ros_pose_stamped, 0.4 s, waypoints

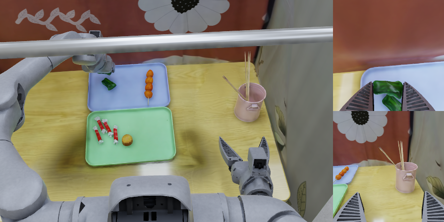R 356 -265 158, 93 -2 -37, -3 -100 -1, 119. L 742 185 65, 52 -2 -85, -5 -100 0, 56. Camera -236 -16 1149, 58 -2 -81, -4 -100 0
right_pose: {position: {x: 0.3562, y: -0.2653, z: 0.1582}, orientation: {x: 0.827, y: -0.015, z: 0.562, w: 0.002}}
right_gripper: {position: 0.1192}
left_pose: {position: {x: 0.7423, y: 0.1849, z: 0.0649}, orientation: {x: 0.963, y: -0.024, z: 0.270, w: 0.005}}
left_gripper: {position: 0.0560}

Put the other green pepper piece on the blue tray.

right_gripper: {position: 0.1191}
left_pose: {position: {x: 0.7614, y: 0.1880, z: 0.0507}, orientation: {x: 0.963, y: -0.006, z: 0.268, w: 0.002}}
left_gripper: {position: 0.0512}
